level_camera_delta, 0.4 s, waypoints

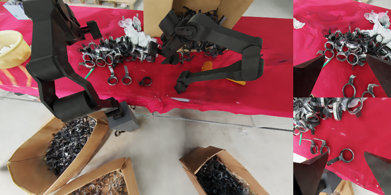R 63 382 410, -45 86 26, 89 45 4, 75. L -320 277 452, -28 66 70, 93 0 38, 86. Camera 546, 0 92 40, 100 0 0

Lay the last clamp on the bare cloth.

R491507610485461444476 L500500500500500500500
